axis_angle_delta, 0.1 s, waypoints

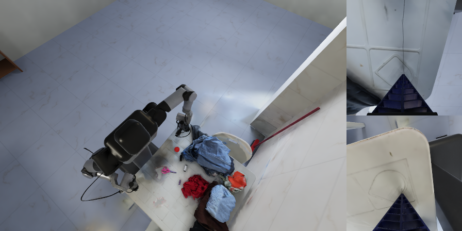R 100 -217 19, 0 1 -100, -97 26 0, 0. L 104 426 27, -1 0 -100, -100 -7 1, 0. Camera 440 -126 1597, -29 35 -89, 77 64 0

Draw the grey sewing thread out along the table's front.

right position: 0.8 -1.7 0.5; rotation: -0.66 -0.18 -0.73 0.8; gripper: 0.0
left position: 0.0 0.0 0.0; rotation: -0.66 -0.07 0.75 0.1; gripper: 0.0
